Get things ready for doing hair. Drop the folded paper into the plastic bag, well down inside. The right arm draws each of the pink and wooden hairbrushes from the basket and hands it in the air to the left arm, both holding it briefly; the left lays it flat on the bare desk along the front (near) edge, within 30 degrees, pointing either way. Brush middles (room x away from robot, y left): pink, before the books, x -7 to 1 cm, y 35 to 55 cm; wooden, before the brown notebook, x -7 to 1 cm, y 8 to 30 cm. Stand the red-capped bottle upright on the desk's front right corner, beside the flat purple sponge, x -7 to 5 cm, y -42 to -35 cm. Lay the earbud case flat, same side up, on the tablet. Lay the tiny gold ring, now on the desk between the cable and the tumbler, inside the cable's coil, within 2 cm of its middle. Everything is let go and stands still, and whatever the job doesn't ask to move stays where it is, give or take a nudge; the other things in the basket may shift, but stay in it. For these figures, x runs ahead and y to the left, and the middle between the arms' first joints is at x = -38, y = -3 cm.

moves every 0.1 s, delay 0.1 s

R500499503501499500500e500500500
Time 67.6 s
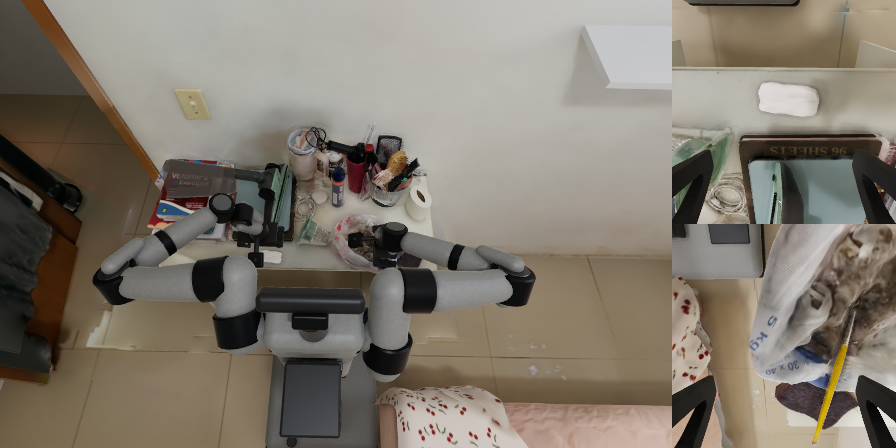C563 R543781367500600498503502600089e596691314 L451776372501600501400501501089e391699316

R499497512504497500500e500499501 L500502497
R498494522508494500500e499499501 L500502497
R498490533513491500500e499498501 L500501498
R496484544517488500500e499497502 L500501498
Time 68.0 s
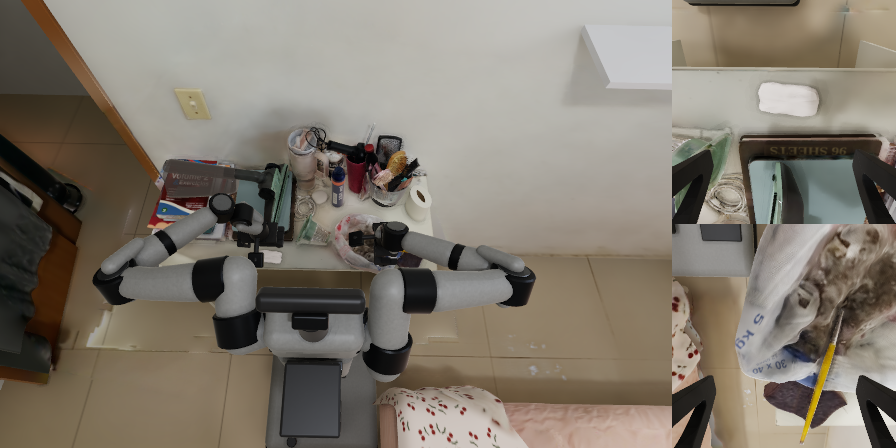C563 R543780371500600504498496600090e596691314 L451776372501600501400501501089e391699316

R496480550520485499500e499497503 L500501498
R494475553522482498500e498497503
R490470553522480497500e498496504
R489466553523478495500e498496505
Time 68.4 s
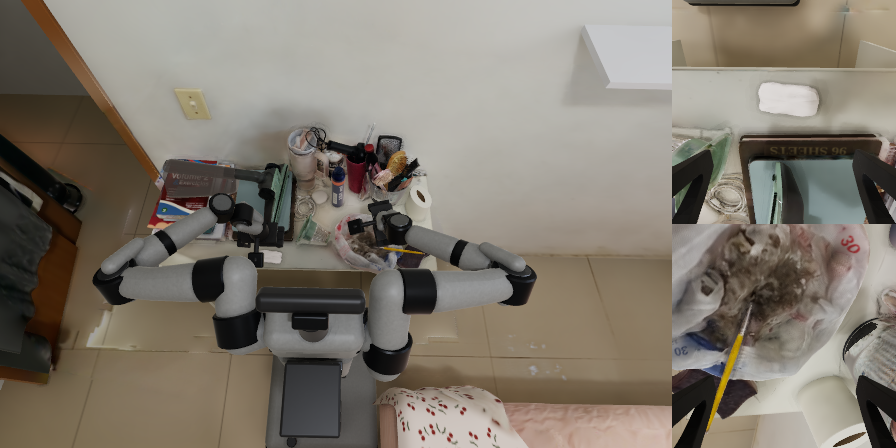C563 R542774388498596527479473594090e596690314 L451776372501600501400501501089e391699316

R487463550523476494500e498496504
R486463544522474493500e498495504
R486463539521473491500e497494504
R486465532520473488500e497494504
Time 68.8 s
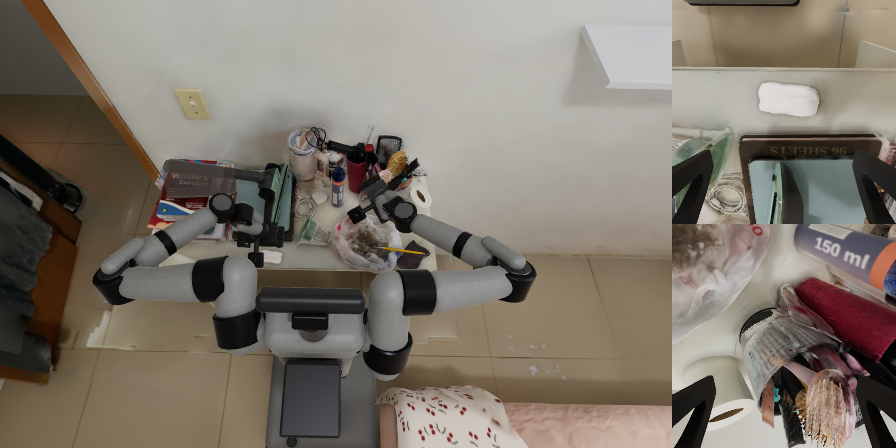C563 R537759410490582556444449565090e595688316 L451776372501600501400501501089e391699316

R487468526518473487500e497495504
R490473520515472485500e498495504
R497479515512474483500e497494503
R501484510509476482500e497494503
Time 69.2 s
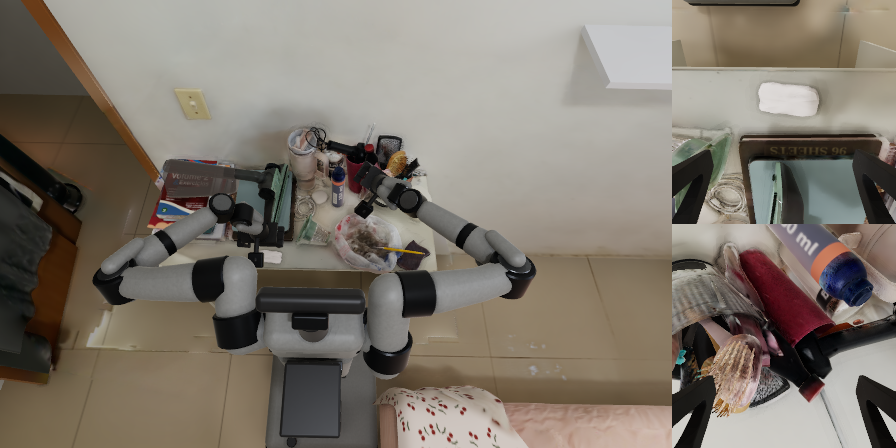C563 R534749419481571568415453525090e594686317 L451776372501600501400501501089e391699316

R506488507507477481500e497494503
R512492506505480481500e497494503
R518496504502483480500e497494503
R521496503500485481500e497495503
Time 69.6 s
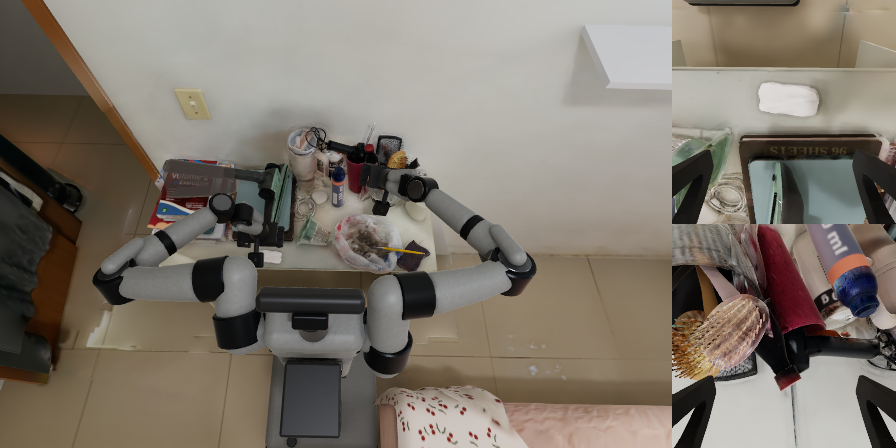C563 R538746421479572566403477494090e593684318 L451776372501600501400501501089e391699316

R524495502500488482500e498495503
R526497501499491483500e498495502
R526498500497492485500e498496502
R524496501498494487500e498497502
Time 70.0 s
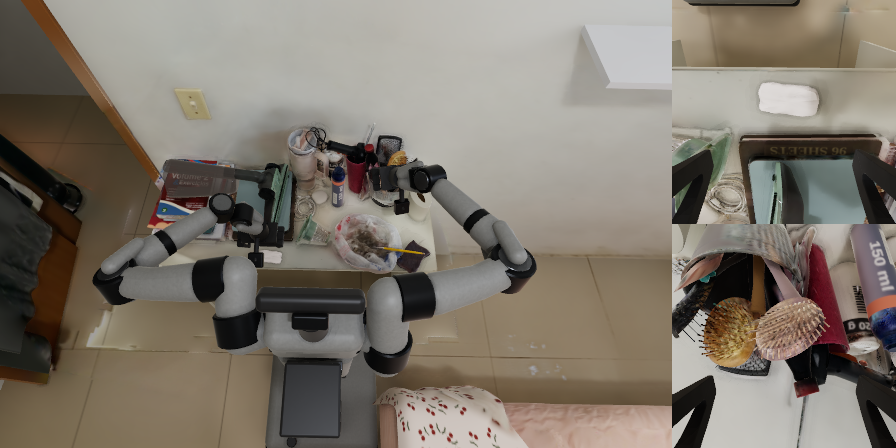C563 R548746420487579560402501478090e592682319 L451776372501600501400501501089e391699316

R520494501499496490500e498497502
R514496500498498492500e498498502
R510496502499499495500e499498502
R502496503e499499501
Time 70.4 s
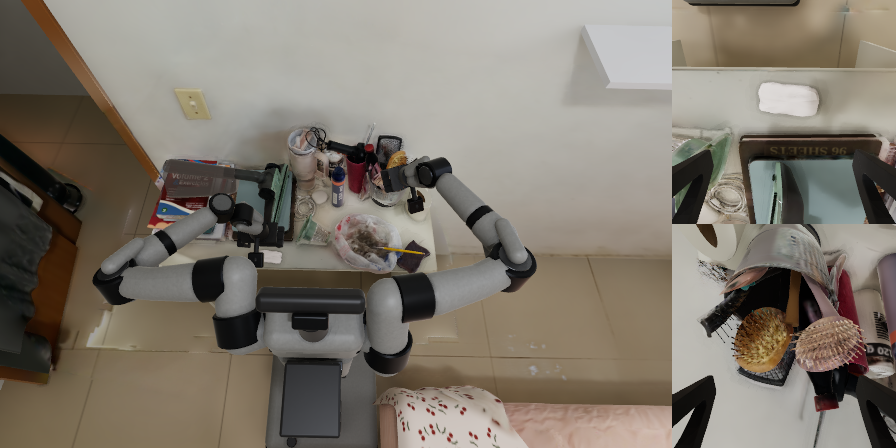C563 R556746420495582557404512473090e592681319 L451776372501600501400501501089e391699316

R500497502
R500498501
R500498501
R500498501
R500497501
R499498501
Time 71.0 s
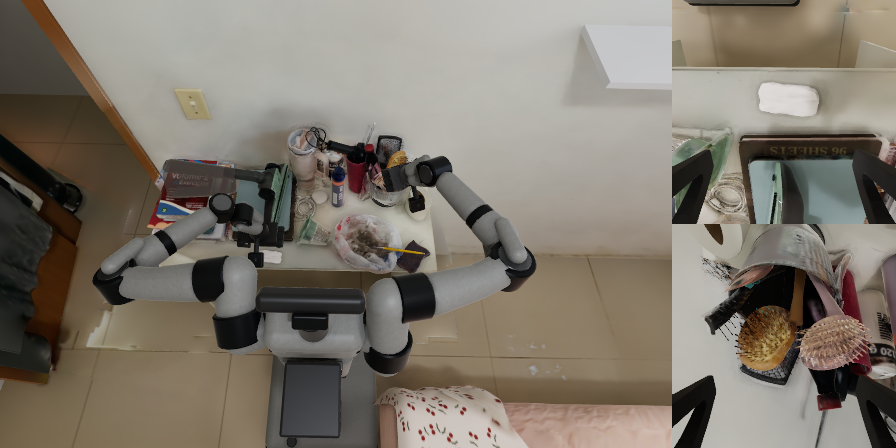C563 R557746420495582557405513473090e592681320 L451776372501600501400501501089e391699316

R499498501
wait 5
L501501500500499500500e500500500
L503503501500496499500e500501500
L506507501499492498500e500503500
